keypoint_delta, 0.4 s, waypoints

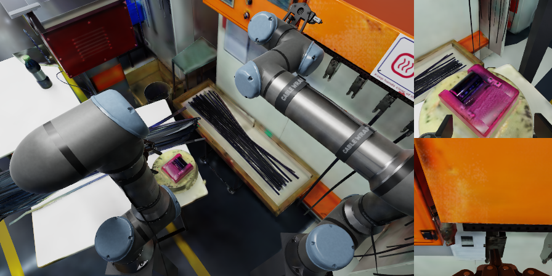R 327 550 729, 63 58 52, 64 0 -77, 0. L -206 947 486, 74 67 -6, -9 0 -100, 88. Camera 1084, 0 84 54, 100 1 0

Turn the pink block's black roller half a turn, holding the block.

R411587498456527506456524519 L500500500500500500500500500
